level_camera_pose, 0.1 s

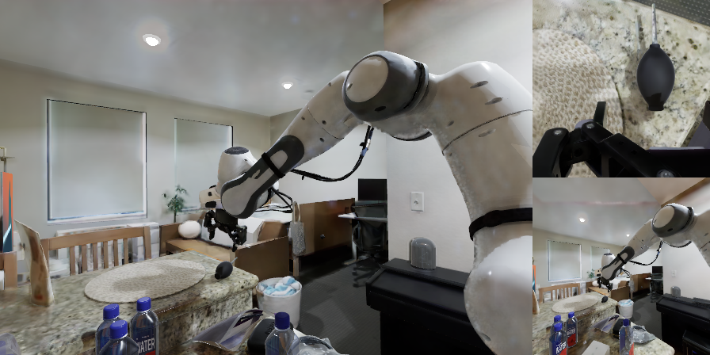R -148 217 867, -20 87 46, 88 36 -31, 87. Camera 458, 0 -1 100, 100 1 0
R463554467480587546588536469087

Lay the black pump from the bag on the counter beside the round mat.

R467554463483588544588533467088
